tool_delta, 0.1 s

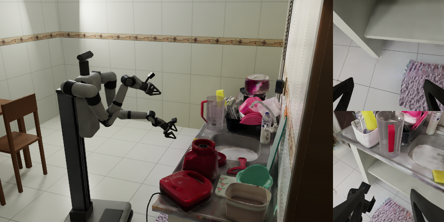R -54 557 1902, 88 41 23, 25 -1 -97, 58. L 69 943 2064, 76 65 5, -13 23 -96, 89. Base. Camera 857, 0 34 94, 100 0 0

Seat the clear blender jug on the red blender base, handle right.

R500500500500500500501 L500500500 B506492512
